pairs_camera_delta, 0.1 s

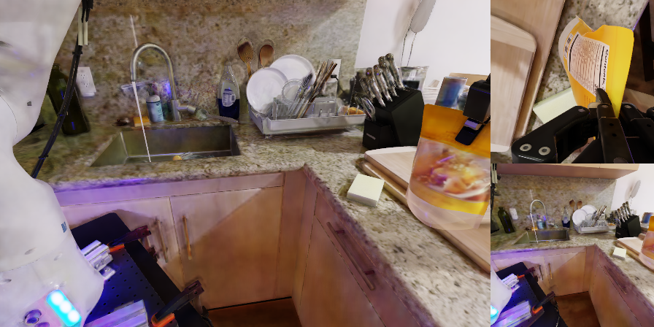R 354 -44 385, -13 83 55, -89 15 -44, 5. Camera 370, -1 -89 -46

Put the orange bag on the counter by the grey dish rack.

position x=-15 y=-27 z=+49 rotation rx=+0.2 ry=+4.9 rz=+2.5 grip=-5
